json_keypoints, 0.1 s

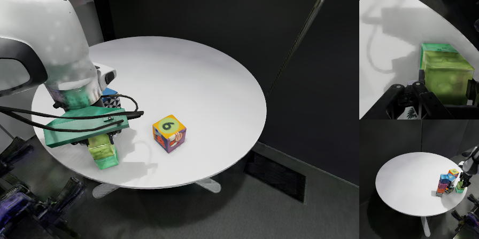R 393 -131 84, 0 0 -100, -80 60 0, 48. Camera 247 -426 493, 61 29 -74, 50 -87 7
{"arm": {"points": [393.1, -131.3, 204.3, 420.3, -151.6, 84.3, 365.8, -110.3, 84.4]}}

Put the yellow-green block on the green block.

{"arm": {"points": [393.0, -131.0, 204.4, 404.2, -139.4, 84.3, 381.7, -122.3, 84.4]}}
